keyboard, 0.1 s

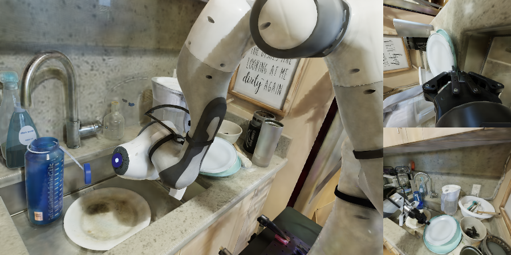R 77 482 721, 57 44 70, -28 90 -34, 8. Camera 661, 7 41 91, 99 -17 0

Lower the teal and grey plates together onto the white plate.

> a3 s4 x8
